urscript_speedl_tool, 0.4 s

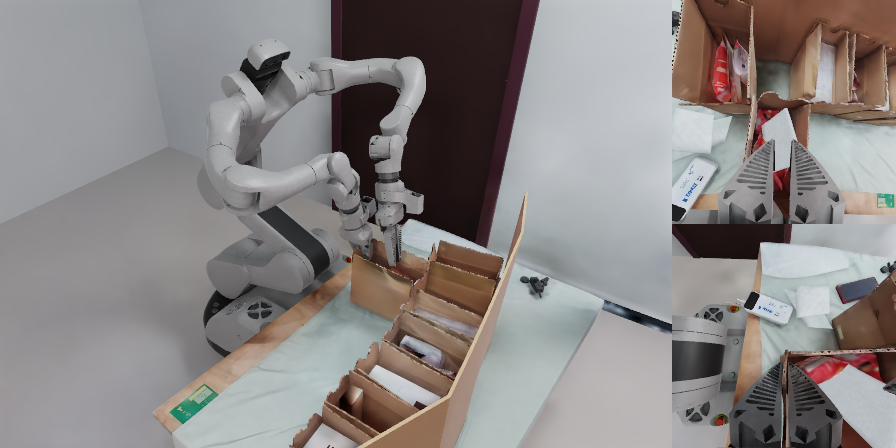R 95 1010 1273, 22 95 20, 80 -7 -60, 7. L 176 936 1178, 9 94 -33, -47 -25 -84, 29. Base. Camera 1144, 0 57 82, 100 0 0

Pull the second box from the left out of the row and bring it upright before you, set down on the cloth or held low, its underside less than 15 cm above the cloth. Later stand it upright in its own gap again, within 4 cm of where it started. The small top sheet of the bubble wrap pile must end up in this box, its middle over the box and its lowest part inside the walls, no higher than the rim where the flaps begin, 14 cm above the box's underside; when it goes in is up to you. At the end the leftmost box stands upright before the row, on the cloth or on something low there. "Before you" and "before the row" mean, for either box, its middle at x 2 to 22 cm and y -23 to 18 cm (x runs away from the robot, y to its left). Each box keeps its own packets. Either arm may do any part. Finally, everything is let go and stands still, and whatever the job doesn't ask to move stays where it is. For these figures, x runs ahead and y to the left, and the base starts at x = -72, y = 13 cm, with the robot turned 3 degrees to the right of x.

speedl(in_tool([-0.007, 0.018, 0.000, 0.01, 0.00, 0.01]), a=5) # right
rq_move(255) # right
speedl(in_tool([0.013, -0.013, -0.148, -0.08, -0.01, 0.05]), a=5) # left
rq_move(192) # left
set_base([0.000, 0.000, 0.000])
